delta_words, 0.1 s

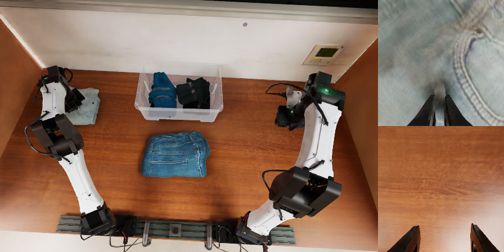R 354 657 352, 0 97 24, 100 1 -4, 41. L -517 841 522, -17 97 19, 69 -2 72, 9. Camera 893, 2 89 45, 100 -2 0

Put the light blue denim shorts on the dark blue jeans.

R right 0 open 1 L up 31 near 1 tipaway 0 close 9
